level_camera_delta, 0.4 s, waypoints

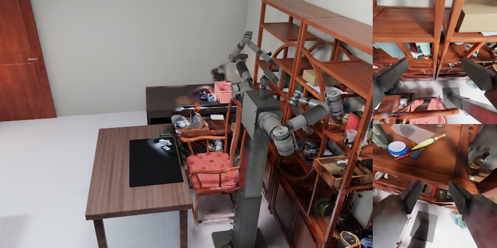R 924 1175 2042, 69 68 24, 40 -8 -91, 39. L 702 877 2529, 78 62 8, 13 -3 -99, 80. Camera 1428, 0 50 87, 100 0 0

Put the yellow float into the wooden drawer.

R584488579511528498501 L500500500500500500500
